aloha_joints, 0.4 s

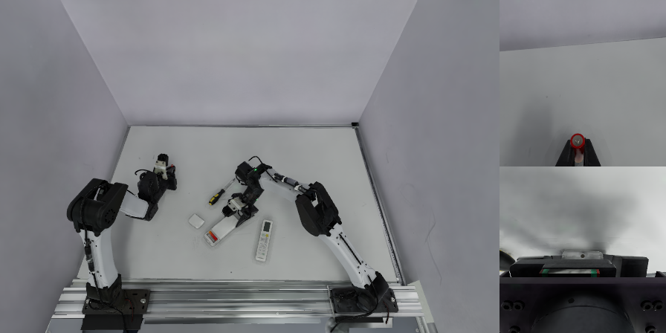R joints 43 151 124 -61 -49 -90, 282 34 15, -50 56 -66, -73 -68 -3, 54. L joints -12 122 45 60 0 0, 492 294 48, 93 -20 -31, -21 -98 0, 9. Camera -116 -25 964, 56 -1 -83, -1 -100 0
[-0.212, 2.137, 0.780, 1.043, 0.003, -0.009, 0.10, 0.745, 2.633, 2.161, -1.070, -0.849, -1.568, 0.56]

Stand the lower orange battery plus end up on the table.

[-0.213, 2.163, 0.778, 1.038, 0.004, -0.012, 0.02, 0.742, 2.626, 2.142, -1.053, -0.844, -1.559, 0.13]
